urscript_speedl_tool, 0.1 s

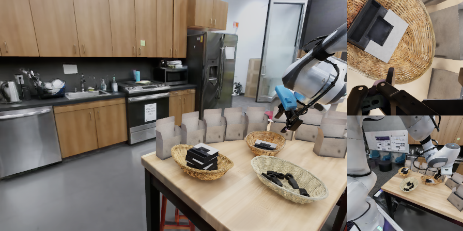R 492 308 826, -22 87 45, 7 -44 89, 88. Camera 423, 0 31 95, 100 -1 0

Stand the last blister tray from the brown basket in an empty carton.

speedl(in_tool([0.015, -0.053, 0.029, 0.25, 0.21, 0.63]), a=5)
rq_move(0)
